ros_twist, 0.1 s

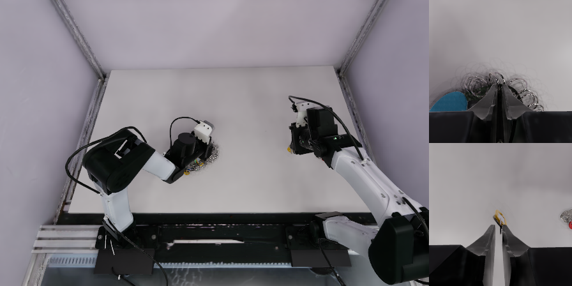R 286 -254 129, 62 14 -77, 21 -98 0, 3. L 348 44 31, 74 -54 -39, -59 -81 -1, 2. Camera -115 -1 853, 49 3 -87, 0 -100 -3

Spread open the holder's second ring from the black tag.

right_twist: {linear: {x: 0.000, y: 0.000, z: 0.000}, angular: {x: 0.00, y: 0.00, z: 0.00}}
right_gripper: {position: 0.000}
left_twist: {linear: {x: 0.000, y: -0.010, z: 0.009}, angular: {x: 0.00, y: 0.00, z: 0.00}}
left_gripper: {position: 0.018}
